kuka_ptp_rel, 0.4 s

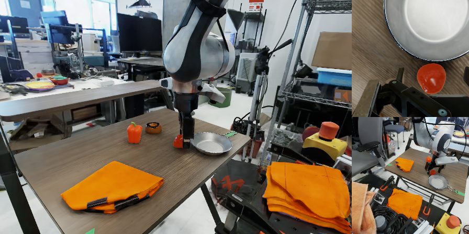R joints 4 46 -7 -108 8 152 -54, 604 -40 22, -3 -2 -100, -72 69 1, 88. Camera 253 411 331, 61 -70 -37, -74 -67 5

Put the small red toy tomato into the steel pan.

PTP_REL {A1 -0.02, A2 0.01, A3 0.03, A4 0.15, A5 -0.22, A6 -0.25, A7 0.18}
GRIP(88.8)
